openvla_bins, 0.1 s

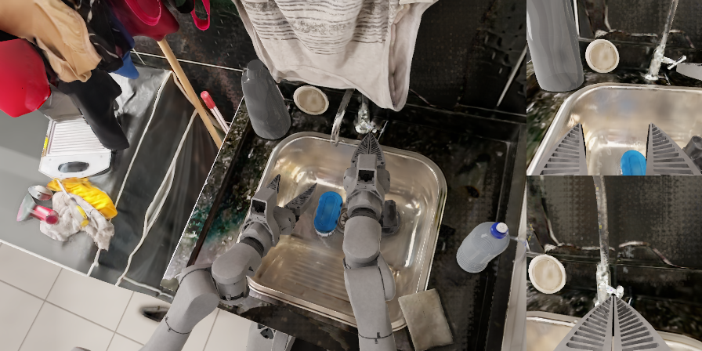R 264 -89 1032, 22 -72 65, 96 6 -26, 0. L 84 22 1067, 44 -54 71, 89 21 -40, 91. Camera 1197, -21 -42 -88

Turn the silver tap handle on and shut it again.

128 128 128 128 128 128 0 128 128 128 128 128 128 197
